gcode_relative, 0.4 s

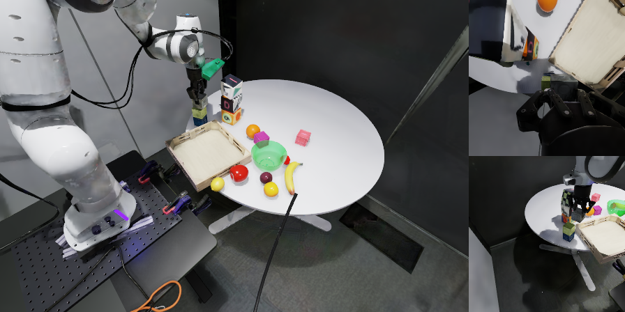R 535 203 180, 1 1 -100, -92 -39 -2, 46. Camera 55 -542 758, 46 48 -75, 73 -69 0

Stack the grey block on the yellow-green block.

G91 G1 X9.5 Y27.2 Z-8.3 A0.5 B0.0 C1.4 S5.1
